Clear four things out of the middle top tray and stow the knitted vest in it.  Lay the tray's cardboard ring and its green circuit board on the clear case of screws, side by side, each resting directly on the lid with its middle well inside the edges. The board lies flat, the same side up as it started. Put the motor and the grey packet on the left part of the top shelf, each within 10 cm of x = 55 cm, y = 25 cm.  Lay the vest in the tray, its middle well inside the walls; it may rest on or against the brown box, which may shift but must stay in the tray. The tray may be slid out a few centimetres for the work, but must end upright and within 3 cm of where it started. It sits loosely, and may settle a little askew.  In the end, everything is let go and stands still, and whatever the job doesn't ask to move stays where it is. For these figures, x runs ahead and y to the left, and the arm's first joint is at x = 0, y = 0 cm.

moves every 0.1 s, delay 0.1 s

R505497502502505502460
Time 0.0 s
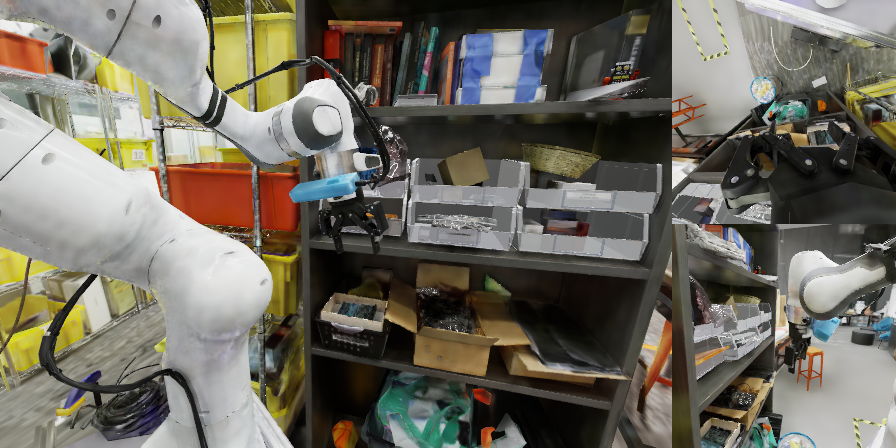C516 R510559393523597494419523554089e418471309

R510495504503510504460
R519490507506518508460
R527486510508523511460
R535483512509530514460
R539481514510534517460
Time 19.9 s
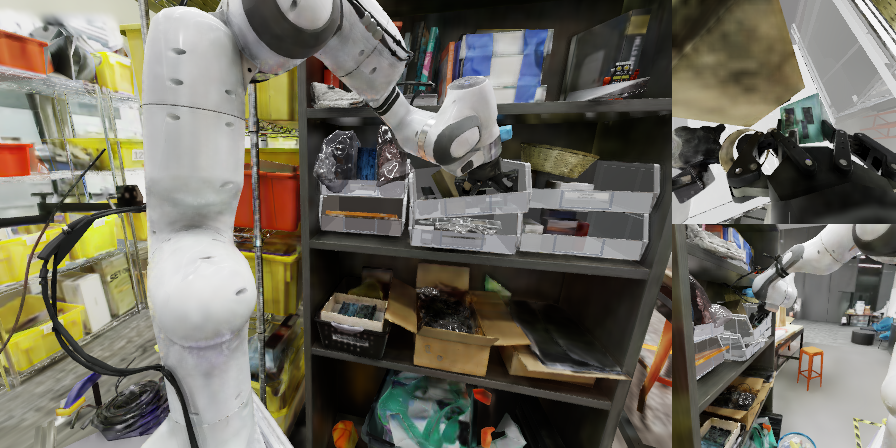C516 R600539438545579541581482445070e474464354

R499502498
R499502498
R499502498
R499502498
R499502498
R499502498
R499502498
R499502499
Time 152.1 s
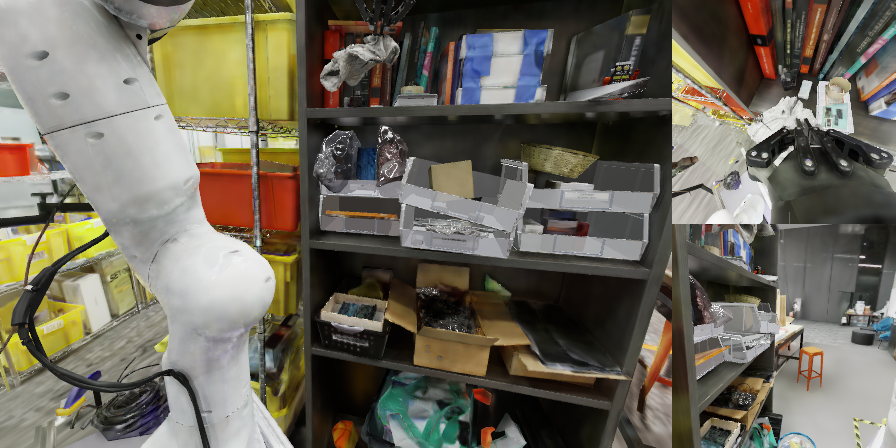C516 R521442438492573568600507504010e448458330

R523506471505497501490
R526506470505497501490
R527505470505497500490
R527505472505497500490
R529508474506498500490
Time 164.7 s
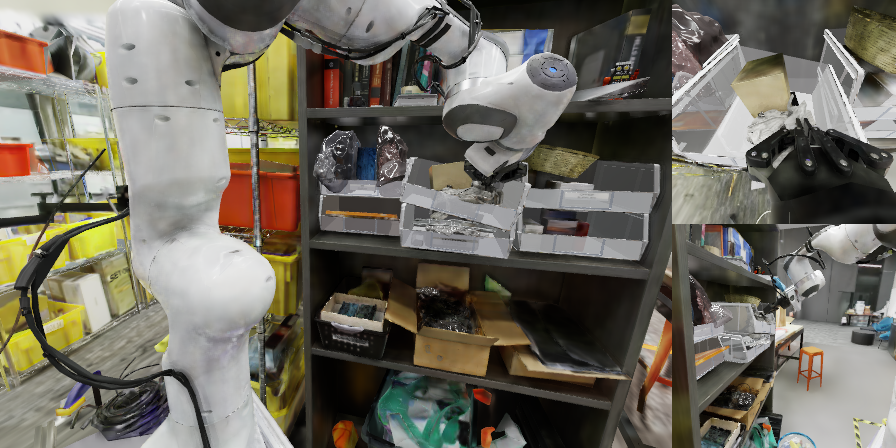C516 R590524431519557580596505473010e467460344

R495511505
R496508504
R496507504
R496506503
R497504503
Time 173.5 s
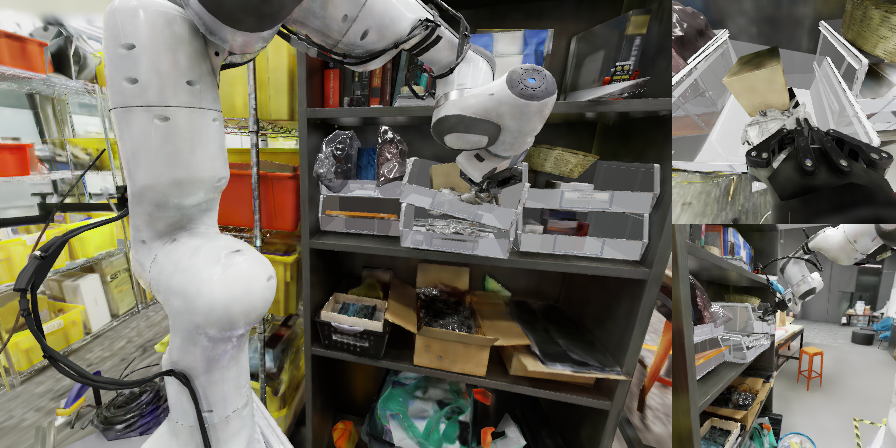C516 R590528432527559576593506463010e466460345

R508507507499516500490
R508508508499516500490
R507507508499512500490
R505506508500508500490
R504505507500505500530
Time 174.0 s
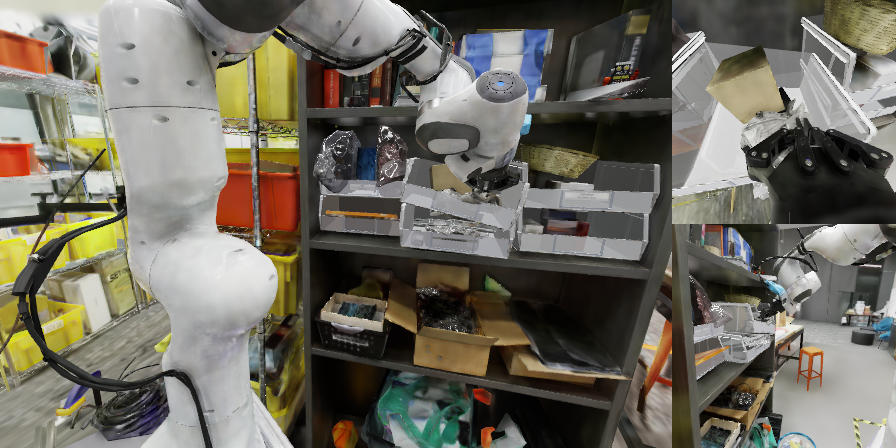C516 R592529432537560571586506450010e465460345

R503505507500503500530
R503505507500503499529
R503504507500503499520
R503504507499502499512
R503502504
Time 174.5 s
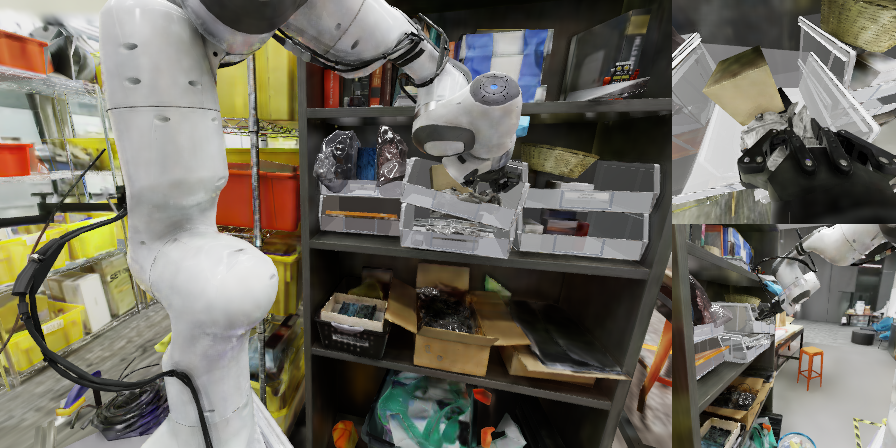C516 R592530434539560570585506448039e465460346

R504500501
R504498500
R503497500
R503498500
R503498500
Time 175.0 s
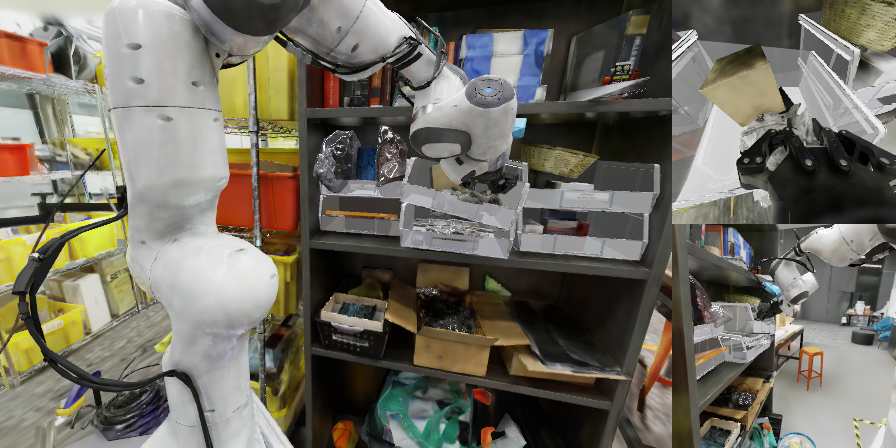C516 R592531434539560570585505448040e466460346

R503498500
R502498499
R502499499
R501499498
hold
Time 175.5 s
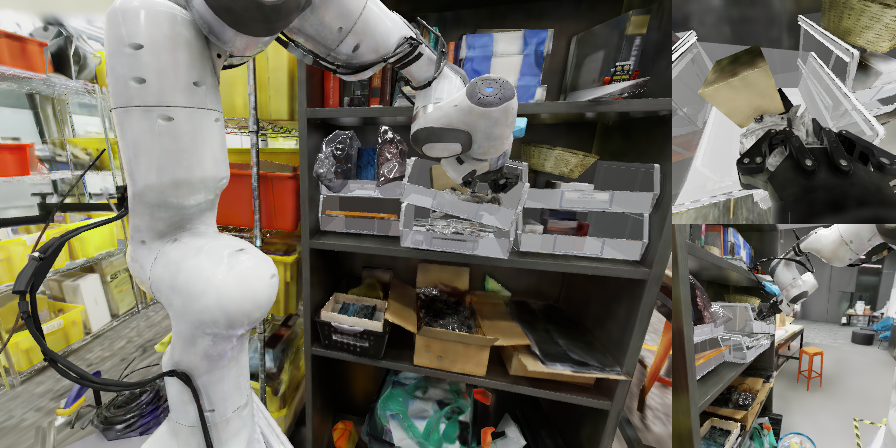C516 R593530434539560570585505447040e466460347

hold
hold
hold
hold
hold
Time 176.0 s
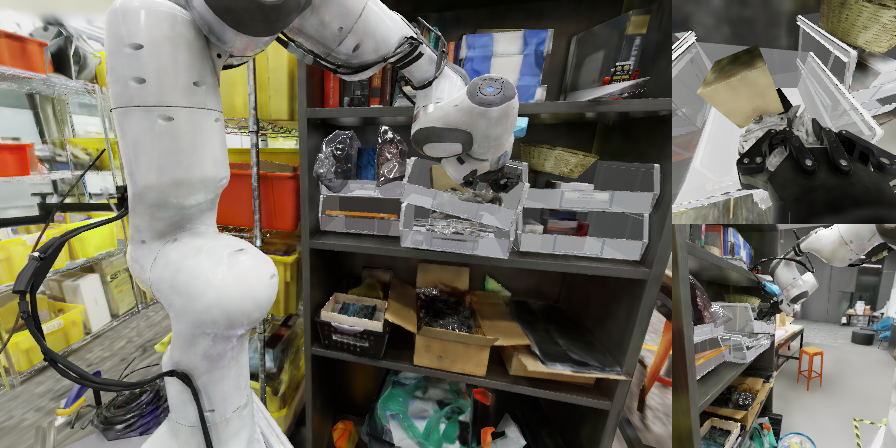C516 R593530434540560570585505447040e466460347

R497492495
R494485491
R491479486
R486474483
R480474476503495499500
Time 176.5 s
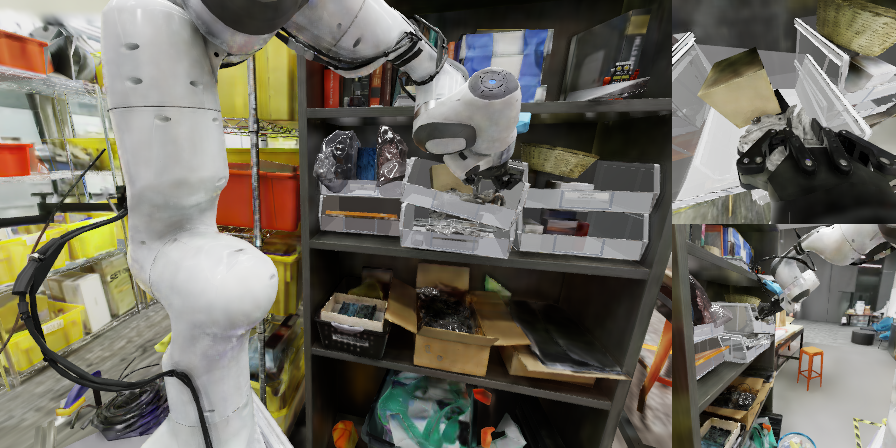C516 R594526431541560569584504446040e464460344

R474476470503490498500
R468482462504485496500
R464485457504482493500
R467490466504484494500
R465498472504487496500
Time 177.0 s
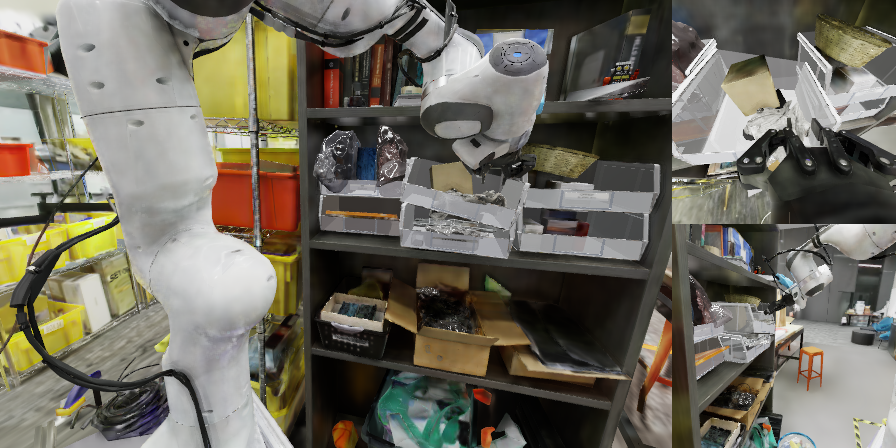C516 R589519419535556575590501457040e459459335

R465504479504490497500
R467508483504491498500
R470507486504492498500
R474506488504493498500
R476504490504494499500
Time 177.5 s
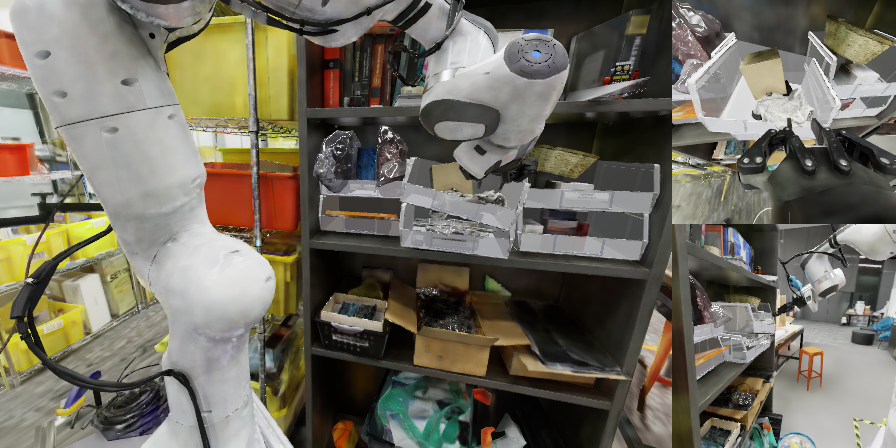C516 R583522411530555578593500464040e454459328

R478503492504495499500
R480503493504495499500
R481502494504495499500
R482502494504495498500
R483502494504496498500
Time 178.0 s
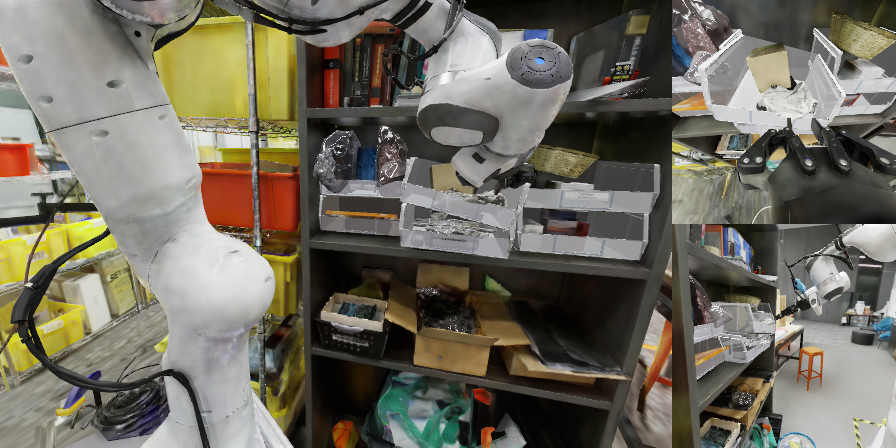C516 R579524408528554579594500466040e452459326

R484500496504496499500
R485499498504497499500
R487497500504497499500
R488497500504497499500
R489497501503497499500
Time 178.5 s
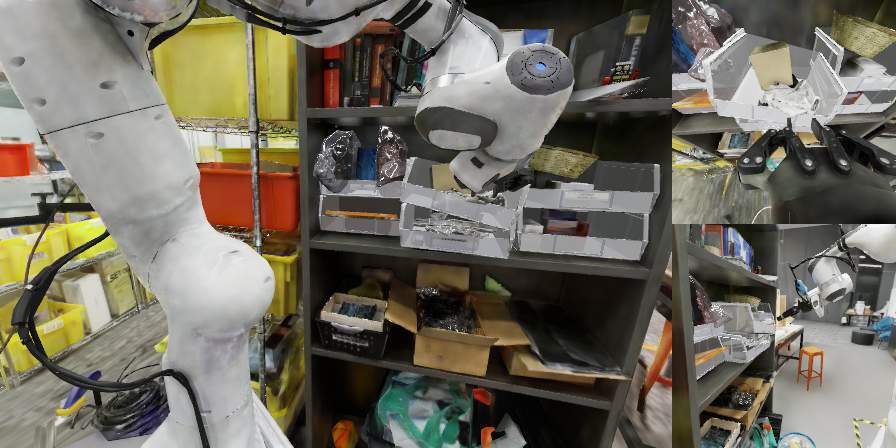C516 R578525407528553580594500467040e451459324

R489497501503497499500
R491497500503498499500
R493498499
R496499499
hold
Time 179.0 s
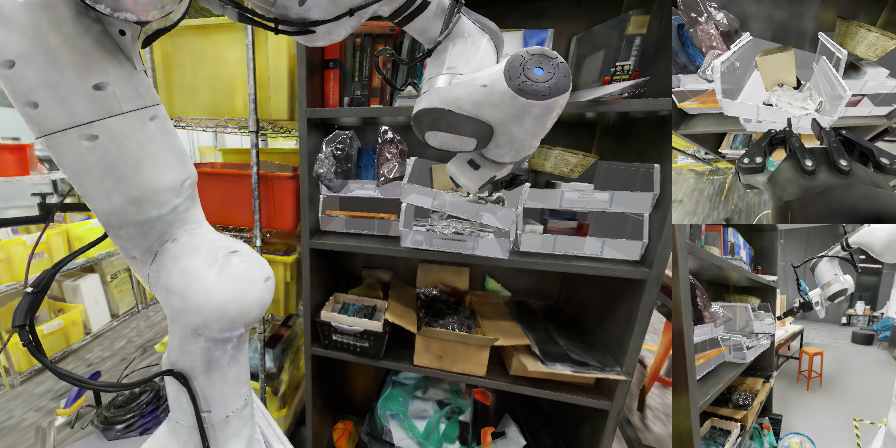C516 R575524407526551582595500469040e450459323

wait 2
R502501501
R502501501
R502501501
R502501501
R502501501
R502501501
R502501501
R514502499500501503481
R525504498502501506481
